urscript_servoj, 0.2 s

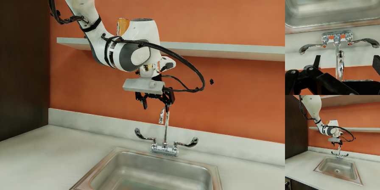R joints -20 11 1 -123 11 162 -23, 639 -226 239, 46 -10 -88, 14 99 -4, 84. Camera -79 -378 402, 95 28 -15, 30 -95 7
servoj([-0.3505, 0.1897, 0.0089, -2.1462, 0.1833, 2.8236, -0.4054])
rq_move(0)

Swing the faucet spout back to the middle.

servoj([-0.3493, 0.1986, 0.0089, -2.1372, 0.1838, 2.8244, -0.4043])
rq_move(1)
